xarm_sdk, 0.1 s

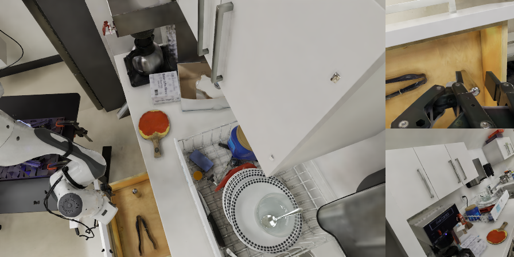R 409 -281 4, 5 22 -98, -8 97 21, 36. Camera 739 -510 1071, 3 45 -89, 100 -8 -1
arm.set_servo_cartesian([408.5, -281.1, 3.8, 167.7, 3.7, -176.0])
arm.set_gripper_position(347)

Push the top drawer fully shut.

arm.set_servo_cartesian([327.0, -314.9, 17.8, 160.8, 9.7, -174.4])
arm.set_gripper_position(291)
